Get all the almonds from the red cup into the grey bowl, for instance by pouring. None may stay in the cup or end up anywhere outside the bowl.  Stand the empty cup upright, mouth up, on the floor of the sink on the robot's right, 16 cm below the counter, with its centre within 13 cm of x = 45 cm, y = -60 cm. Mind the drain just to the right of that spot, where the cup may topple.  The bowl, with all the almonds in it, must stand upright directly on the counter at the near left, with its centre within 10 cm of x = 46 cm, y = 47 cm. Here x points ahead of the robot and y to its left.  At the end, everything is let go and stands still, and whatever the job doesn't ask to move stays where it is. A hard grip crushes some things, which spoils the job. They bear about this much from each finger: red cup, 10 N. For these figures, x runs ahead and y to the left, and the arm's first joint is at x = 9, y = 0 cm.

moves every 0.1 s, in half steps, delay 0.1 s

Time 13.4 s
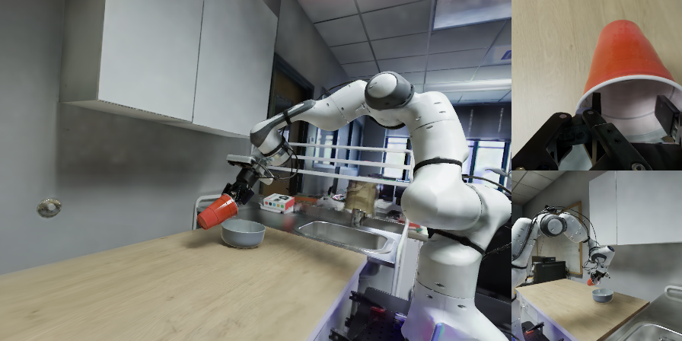C503 R478549473455578457431500572057e595449436

R526520525463500536500
R520520524461500540500
R513516520460500542500
R505508517460500544500
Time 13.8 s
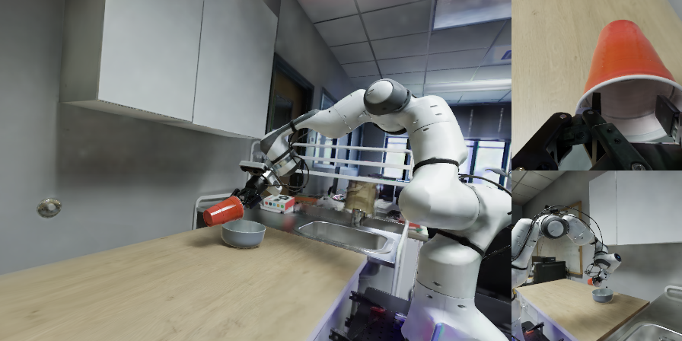C503 R484551476443561445431501573057e599452442

R501500518460500544500
R498494524460500546500
R497492528460500546500
R494490525470500535500
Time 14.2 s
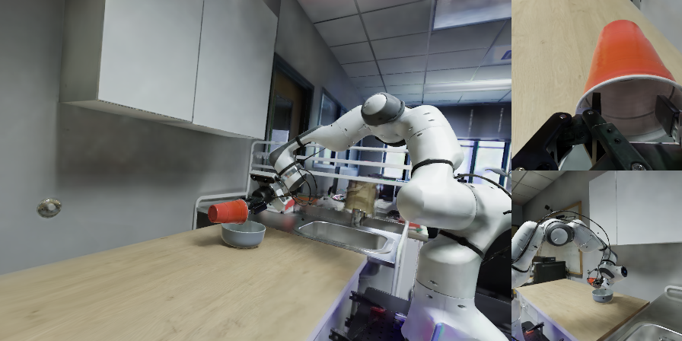C503 R487553477434538436431501572057e604460452

R494490525472500534500
R492486523472500534500
R492486521475500530500
R498488526472502532500
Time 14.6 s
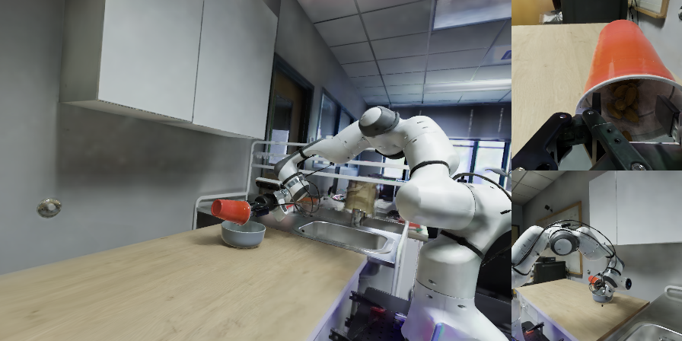C503 R488553479430519432430501572057e608469460

R501488529472502534500
R501488529472502532500
R500490526480502525500
R496492522485502518500
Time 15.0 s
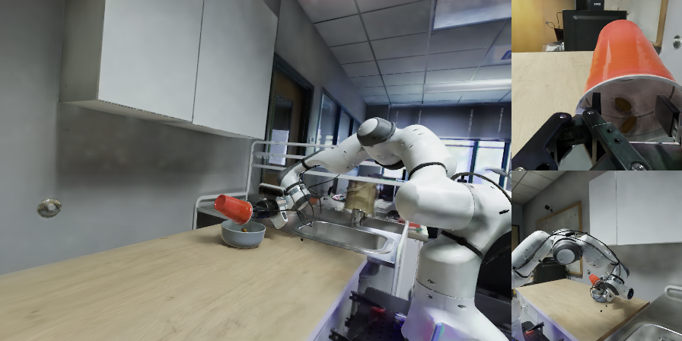C503 R489552480428503430430500572057e610477465

R493490517492502511500
R491488515495502507500
R492488513497502506500
R494490513497502506500
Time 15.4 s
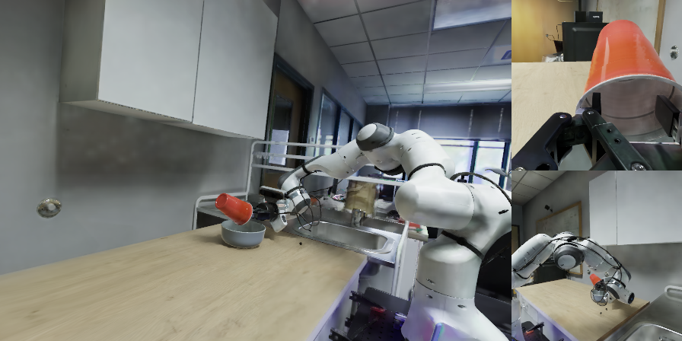C503 R489552481428497431431500572057e611481467

R498496512
R501502508
R501504504
R500504500
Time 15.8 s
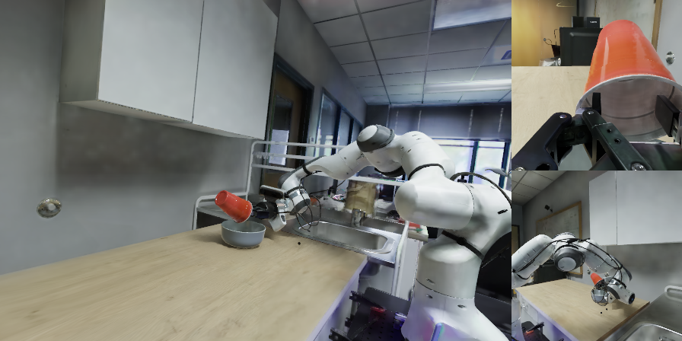C503 R489551482427494432432499573057e612482468

hold
R501502496
R501502496
hold
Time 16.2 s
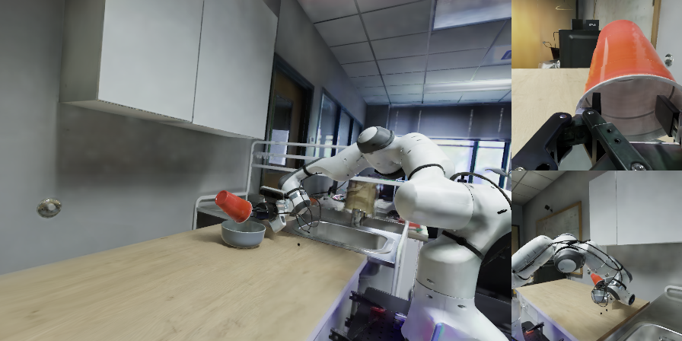C503 R488551483427493432432499573057e612483468

hold
hold
hold
hold
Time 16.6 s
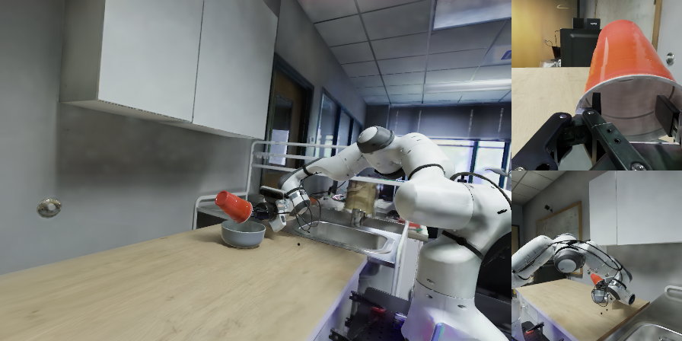C503 R489551482428494431431499573057e612483468

R518492513512496488500
R534482528522494475500
R550472543532492467500
R560466551539492462500
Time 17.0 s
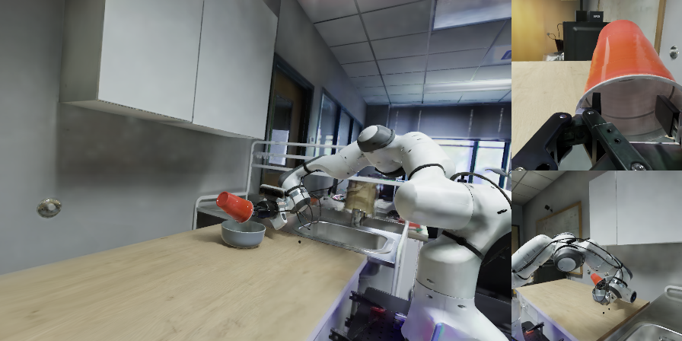C503 R490551484429501430430500571057e612481467

R569468550541490460500
R573472549541490460500
R577478546541488460500
R577482546539488462500
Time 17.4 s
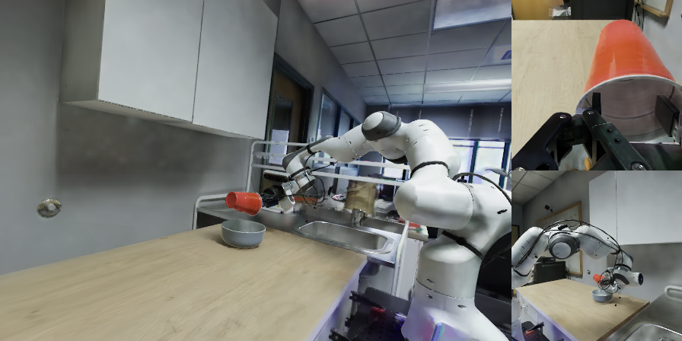C503 R500546494435528430426499568057e612470461

R579486548539486464500
R579486548538486466500
R581488550538484468500
R583490551538484468500
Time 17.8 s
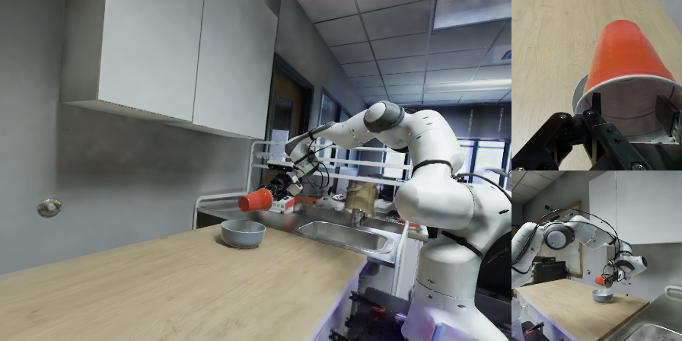C503 R511543502447553434422499563057e610462455

R561494535526488476500
R563496535526488478500
R569500538528486478500
R560502530523488482500
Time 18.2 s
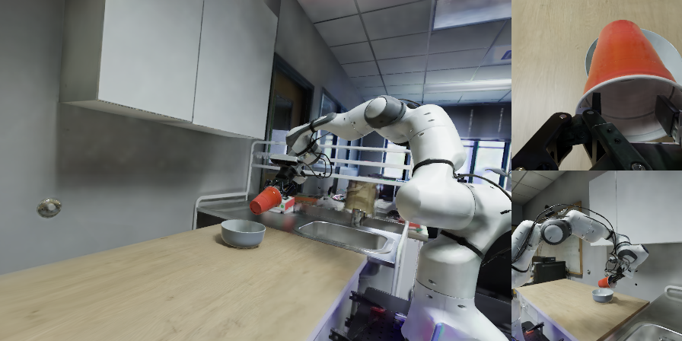C503 R521542510458570442419500558057e609458452

R565500535525486482500
R571500538527484482500
R565502533525484486500
R569504538527482486500
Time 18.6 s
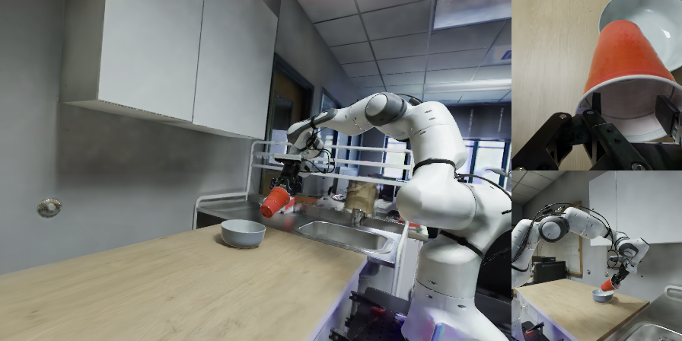C503 R531542517469581451416501555057e609456449

R574508543529480485500
R566510542527482486500
R568512544529482487500
R572514545531480487500
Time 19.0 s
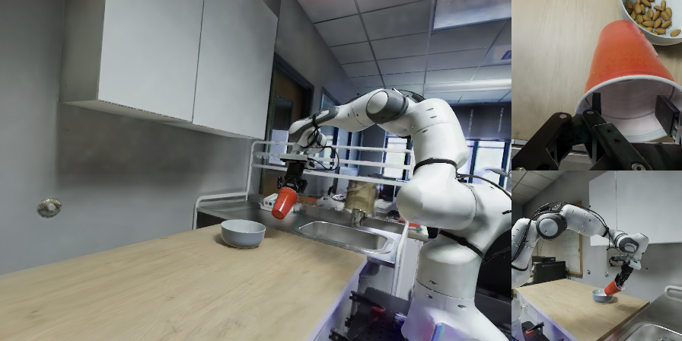C503 R541542524480590461413502549057e609454447

R572516543528480489500
R576520539528478489500
R581524538528478489500
R583526536528478489500
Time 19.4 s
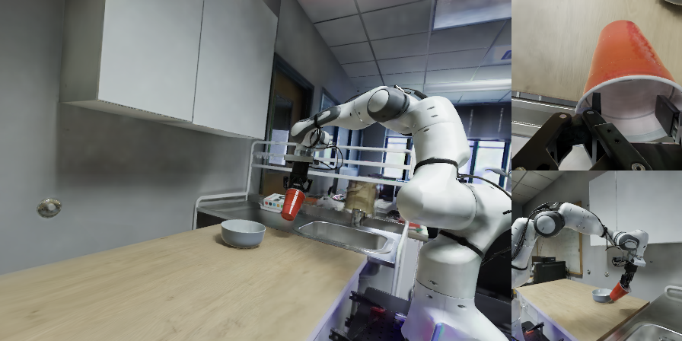C503 R551543533488596473410501543057e609452445

R585526535530478489500
R587526535530476489500
R588524533528476489500
R588524533528476491500
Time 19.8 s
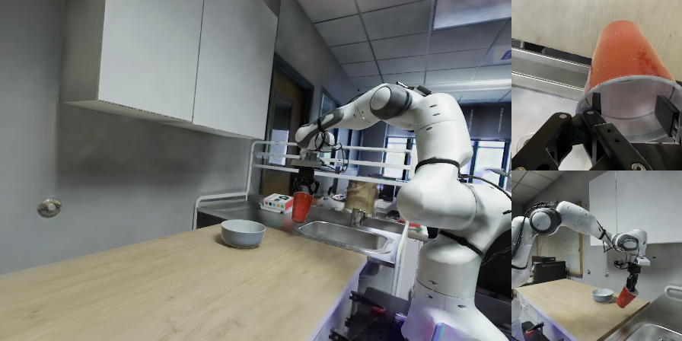C503 R563545542496599488407501536057e610450442

R590526533528476491500
R588526533528476491500
R590526532530476493500
R588526531530476493500
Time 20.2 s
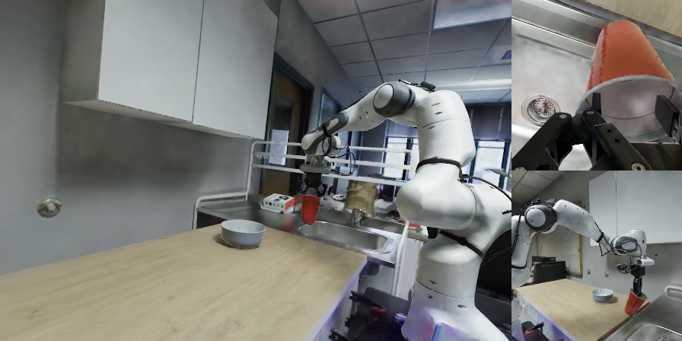C503 R574547551501600503404500528057e612448440

R586524529528478493500
R586524529528478493500
R584524529528476493500
R579522526528476493500
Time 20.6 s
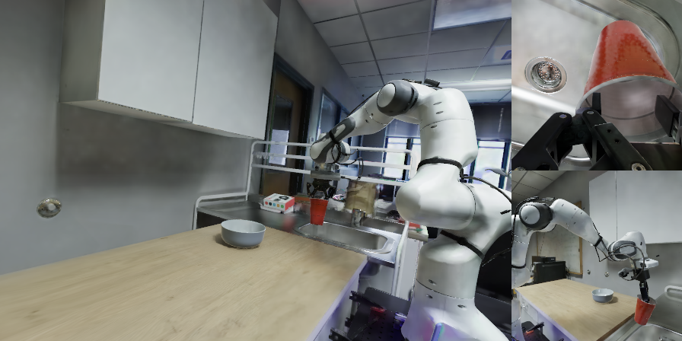C503 R586549560504598520402500521057e614446438

R561520512519482493500
R552518507515484494500
R542514503513484496500
R540514503513484496500
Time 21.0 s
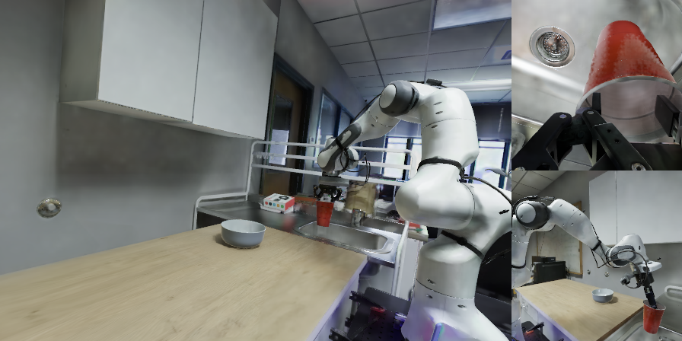C503 R595551566504595531401500514057e617446438

R538514500511486496500
R535514498509488495500
R529514495509488497500
R525514494507488497500
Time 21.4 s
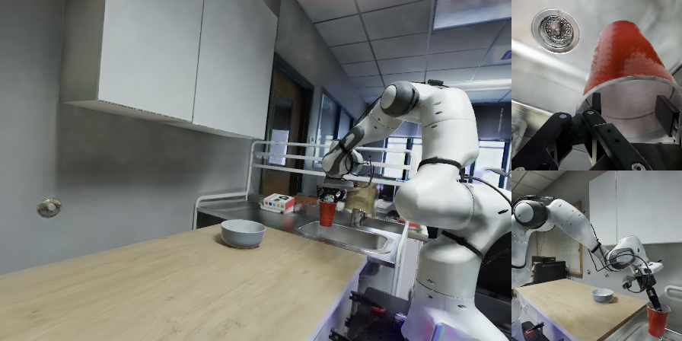C503 R600551569504593537401500511057e618446438

R525516494507490497500
R525516494505490497500
R523516494505490497500
R518516491503490496500
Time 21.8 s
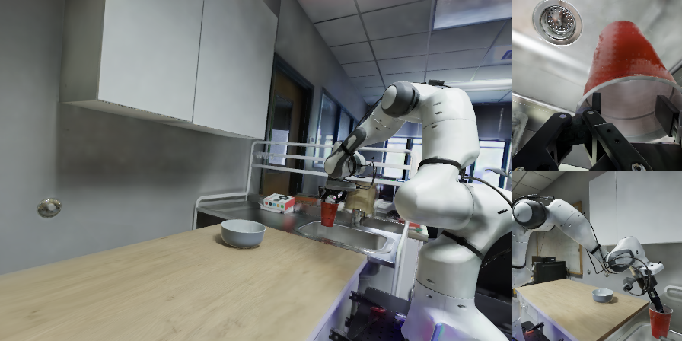C503 R602551570503591541400499509057e619446438

R514516490501492496500
R510516488501492496500
R508516487500492498500
R508516487498494498500
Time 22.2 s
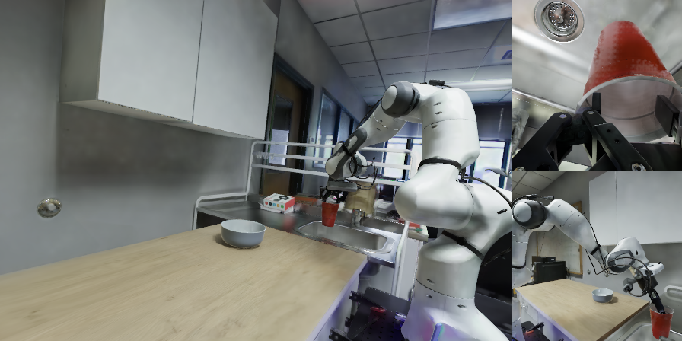C503 R603551570503591542400500508057e619446438

R510516488498494498500
R508512489
R505508493
R503504494
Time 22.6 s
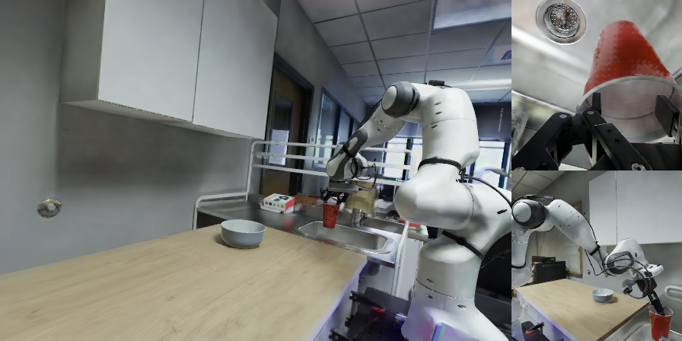C503 R604553569503591542400501506057e619446438

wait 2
R498496500
R498496500
R498496500
hold
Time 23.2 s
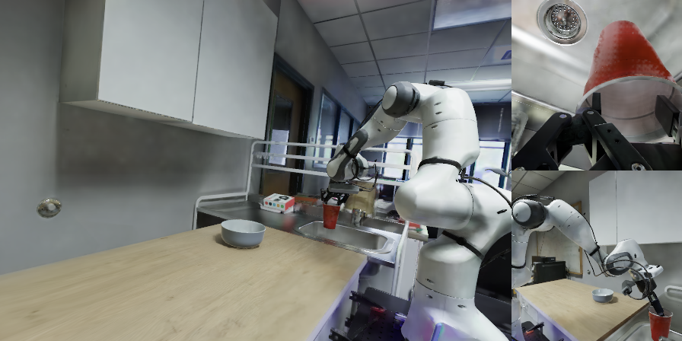C503 R604554569503591542400501505057e619446438

hold
hold
hold
hold
R498528498
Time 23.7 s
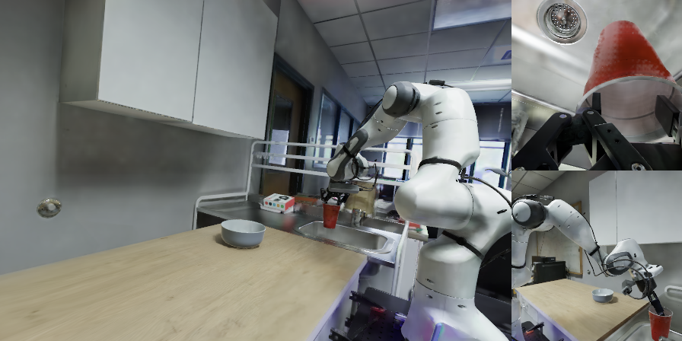C503 R604553569503591542400501505057e619446438

R498558498
R498584500
R499604506
R498598512
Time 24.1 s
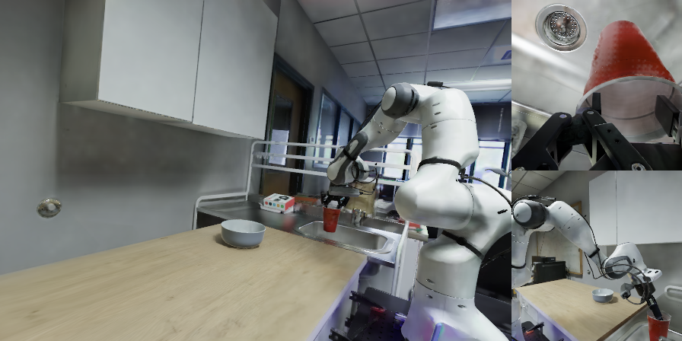C503 R604559567502591541400500505057e619447439

R495600515
R495600517
R495594517
R495598517
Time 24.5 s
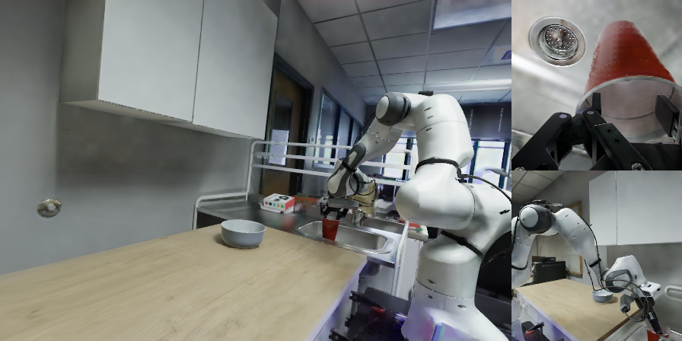C503 R605573567502591541400500505057e618452446

R495596517
R495582519
R494574521
R494564525
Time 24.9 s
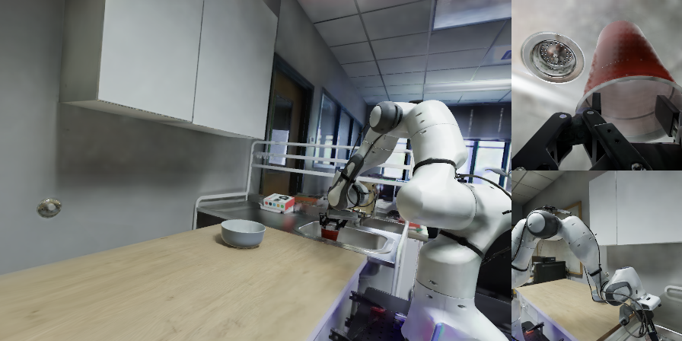C503 R605585566502591540400500505057e617457451

R496556526
R494550525
R494538525
R494534523
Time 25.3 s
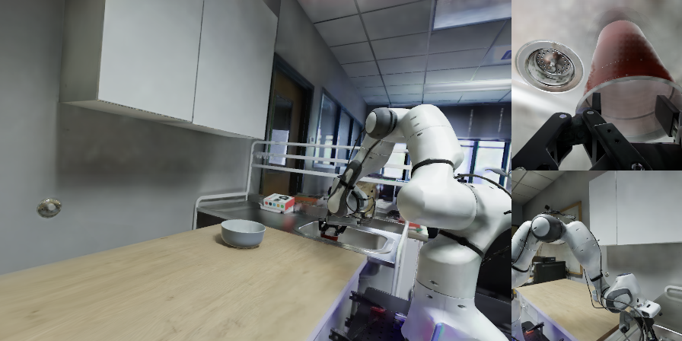C503 R605592566502591540400500505057e616461455

R494530523
R494532521
R495534519
R495536519
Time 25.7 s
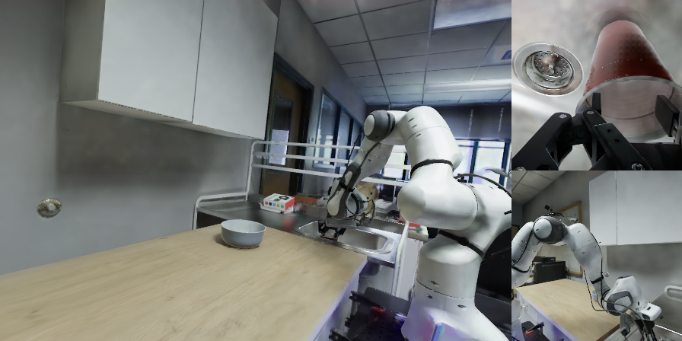C503 R605594566502591541400500505057e615463456

R495532519
R495526519
R495522519
R495518519
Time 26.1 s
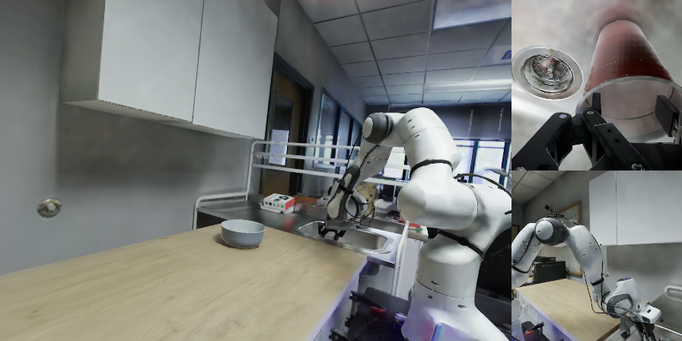C503 R605597566502591541400500505057e615464457

R493516519
R493514515
R496512511
R499506508
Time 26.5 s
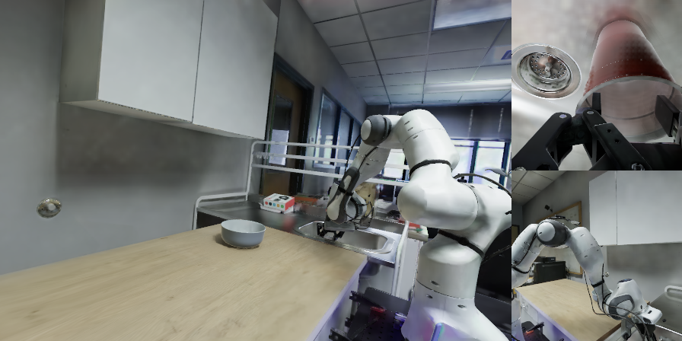C503 R604598568503591542400501505057e614466458

R502506502
R502504498
R501504494
R501504494
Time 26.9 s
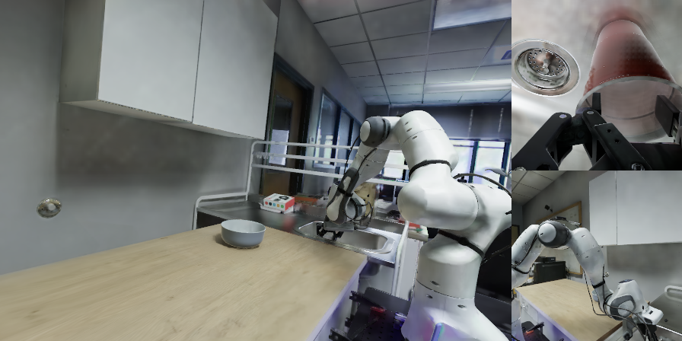C503 R604598569503591542400501505057e614467459

R501504494
R501504494
R501504494
R501504494
R501504494
R501504494
R501504494500500500491
R501504494500500500491
R501502496500500500493
R498492502
R498488502
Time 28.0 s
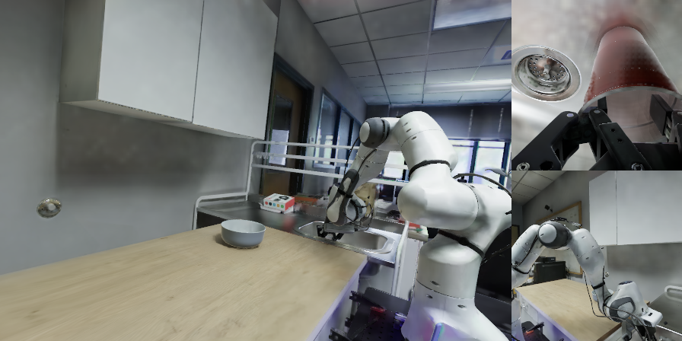C503 R604600568503591541400501505047e614467460

R498488502
R498488502
R500488502
R500490502
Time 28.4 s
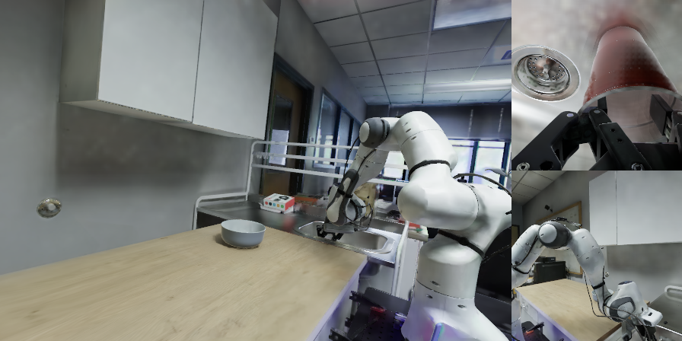C503 R604600568503591542400501505047e614467460

R502490502
R502464500
R500440500
R499414494490496500491
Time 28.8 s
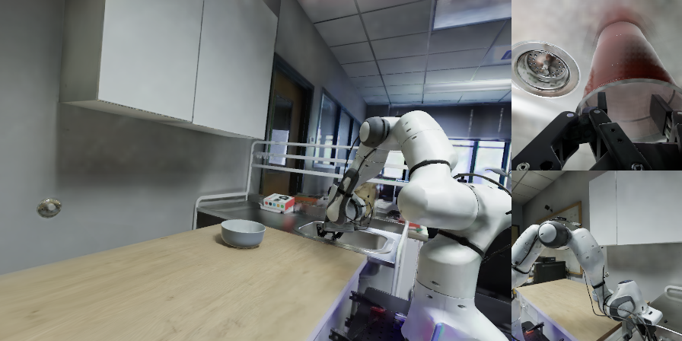C503 R604598570503590543400500505047e614466459

R497400483478494498491
R495400479466488498492
R493406479460486499500
R489416482457484503500
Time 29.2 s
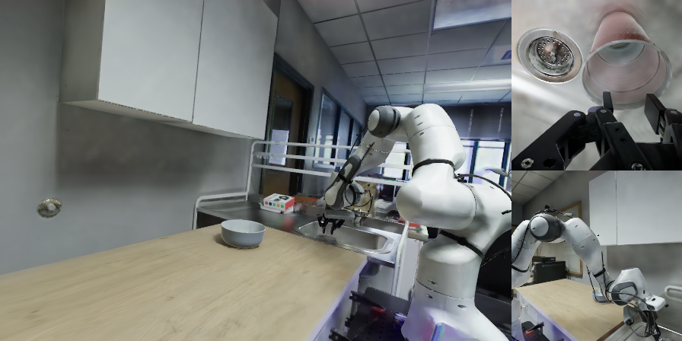C503 R604584569504594535400503504038e618459453

R484426487457482505500
R481434491457482505500
R481436493454482506500
R482456499466486506500
